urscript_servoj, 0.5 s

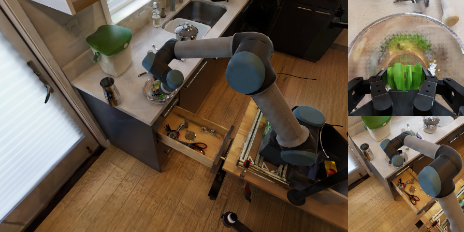R joints -178 -44 65 39 107 208, 699 89 60, 49 -28 -83, -50 -87 -1, 54. Camera 266 684 853, 29 -50 -81, -86 -50 0
servoj([-3.1016, -0.7617, 1.1375, 0.6735, 1.8706, 3.6274])
rq_move(94)

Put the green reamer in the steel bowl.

servoj([-3.1012, -0.7461, 1.1511, 0.6479, 1.8709, 3.6276])
rq_move(214)
